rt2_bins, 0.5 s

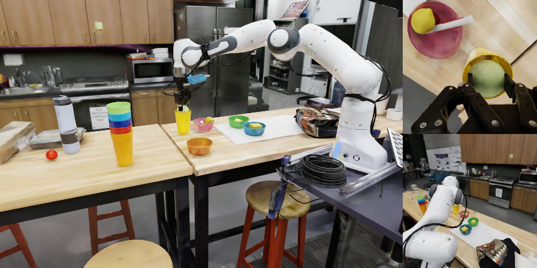R 677 395 139, 0 1 -100, -50 87 1, 52. Camera -532 1053 510, 79 -50 -35, -54 -84 -1

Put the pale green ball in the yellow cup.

0 127 129 128 127 129 128 42
